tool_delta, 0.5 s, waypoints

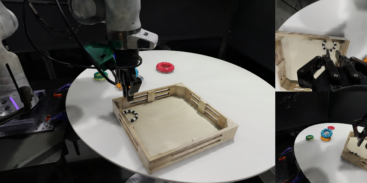R -27 337 499, 3 100 1, -49 1 87, 24. Camera 434, 1 54 84, 100 -1 0

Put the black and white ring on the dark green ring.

R498476516499503497501
